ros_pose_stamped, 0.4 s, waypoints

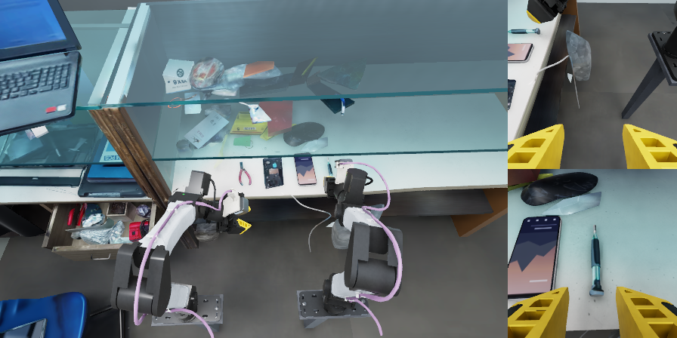R 384 -281 64, 83 -1 -56, -2 -100 -1, 35. L 233 28 115, -1 -86 -50, -100 0 1, 45. Camera -132 -1 956, 54 0 -84, -4 -100 -3
right_pose: {position: {x: 0.3837, y: -0.2809, z: 0.0644}, orientation: {x: -0.884, y: 0.012, z: -0.467, w: 0.000}}
right_gripper: {position: 0.0354}
left_pose: {position: {x: 0.2329, y: 0.0282, z: 0.1149}, orientation: {x: 0.615, y: -0.611, z: 0.348, w: 0.357}}
left_gripper: {position: 0.0450}

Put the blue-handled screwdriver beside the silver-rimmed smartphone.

right_pose: {position: {x: 0.3587, y: -0.2817, z: 0.0633}, orientation: {x: -0.886, y: 0.005, z: -0.463, w: 0.004}}
right_gripper: {position: 0.0370}
left_pose: {position: {x: 0.2329, y: 0.0282, z: 0.1150}, orientation: {x: 0.615, y: -0.611, z: 0.348, w: 0.357}}
left_gripper: {position: 0.0454}
